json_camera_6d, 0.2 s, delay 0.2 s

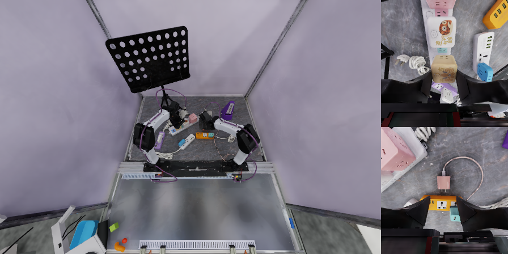R 133 7 984, 0 -3 100, 100 0 0, 74. L -116 -18 963, 30 29 91, 54 73 -42, 58. Camera 941, -1 -48 -88
{"right": {"position": [0.133, 0.007, 0.984], "rotation": [0.002, -1.000, -0.028, 1.000, 0.002, 0.001], "gripper": 0.074}, "left": {"position": [-0.116, -0.018, 0.963], "rotation": [0.782, -0.621, -0.062, 0.545, 0.728, -0.416], "gripper": 0.058}}

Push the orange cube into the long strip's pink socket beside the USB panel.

{"right": {"position": [0.134, 0.010, 0.984], "rotation": [-0.001, -1.000, -0.015, 1.000, -0.001, -0.002], "gripper": 0.073}, "left": {"position": [-0.118, -0.019, 0.964], "rotation": [0.779, -0.623, -0.061, 0.550, 0.728, -0.409], "gripper": 0.043}}
